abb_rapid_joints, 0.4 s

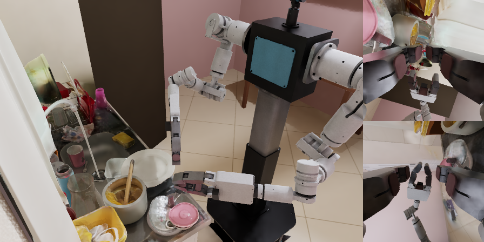R joints 114 -95 66 100 43 -57 -121, 602 31 227, 50 83 -25, -15 -20 -97, 86. L joints -90 -105 85 -113 -56 64 -44, 664 118 198, 66 -74 -10, 26 10 96, 23. Torso joints 349. Base. Camera 1035 709 945, -46 -68 -56, -83 56 0
T_ROB_R: MoveAbsJ [113.9,-95.0,65.8,100.3,43.3,-56.8,-121.4], vmax, fine, tool0;
T_ROB_R: g_MoveTo 85.9;
T_ROB_L: MoveAbsJ [-89.8,-105.2,85.4,-113.4,-56.1,63.6,-43.8], vmax, fine, tool0;
T_ROB_L: g_MoveTo 22.5;
Set_torso [348.7];
Set_base [0.0,0.0,0.0];

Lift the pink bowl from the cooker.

T_ROB_R: g_MoveTo 85.4;
T_ROB_L: MoveAbsJ [-97.8,-93.8,89.3,-110.2,-56.6,70.4,-44.8], vmax, fine, tool0;
T_ROB_L: g_MoveTo 35.2;
Set_base [0.0,-0.1,0.0];
